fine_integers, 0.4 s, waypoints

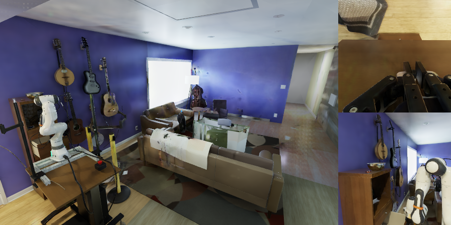R 329 -72 26, 15 -3 -99, -5 100 -4, 12. Camera -2014 610 1016, 56 -78 -28, -81 -58 0
32852,-7174,2636,-811,29866,-546,1226

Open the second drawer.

33116,-7062,2633,-878,29865,-540,3587
